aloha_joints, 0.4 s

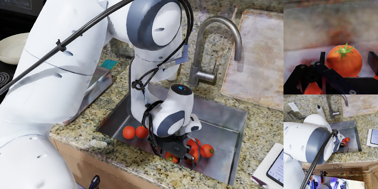R joints -15 36 2 -137 2 172 -13, 451 -108 39, -1 0 -100, 2 100 0, 74. Camera -92 -307 825, 66 41 -63, 53 -85 0
[-0.263, 0.622, 0.030, -2.393, 0.027, 3.002, -0.229, 0.83]

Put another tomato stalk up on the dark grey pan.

[-0.259, 0.674, 0.026, -2.347, 0.024, 3.017, -0.229, 0.83]
